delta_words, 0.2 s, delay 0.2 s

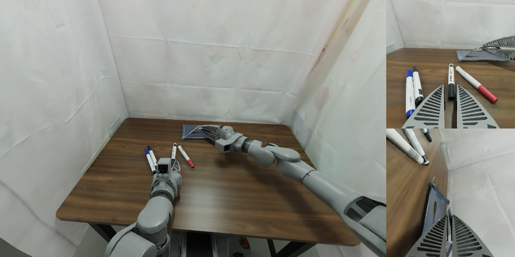R 57 509 640, -69 17 70, 1 -97 25, 8. L -93 545 443, -1 42 91, 100 0 1, 25. Base. Camera 567, 0 62 78, 100 0 0

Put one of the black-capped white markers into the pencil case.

R right 0 close 6 L down 5 away 13 tipaway 0 close 19 B500500500
